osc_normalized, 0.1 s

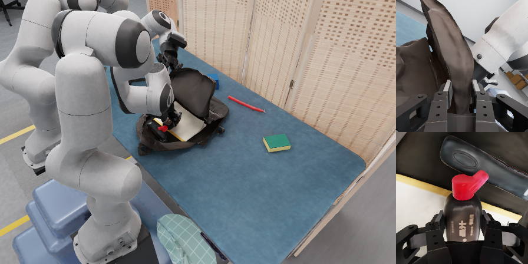R 413 20 51, 16 7 -98, -44 90 -1, 44. L 513 124 208, -55 -80 -22, -73 34 59, 25. Camera -67 -737 942, 44 52 -73, 76 -65 0

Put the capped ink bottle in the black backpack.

[0.000, 0.000, 0.000, 0.000, 0.000, 0.000, 0.90, 0.000, 0.000, 0.000, 0.000, 0.000, 0.000, 0.99]
